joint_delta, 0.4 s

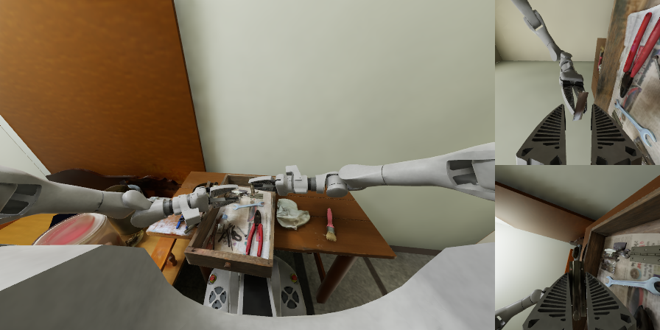R joints -4 -59 -117 -91 134 -21 35, 293 2 161, 29 93 -22, 21 -29 -93, 30. L joints 6 67 128 -88 42 -29 57, 226 81 165, 33 -94 -2, -2 2 -100, 55. Base. Camera -239 22 582, 86 1 -51, 0 -100 -1

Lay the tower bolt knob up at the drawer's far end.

R558566501594384442518493 L464557461495519422387501 B500500500
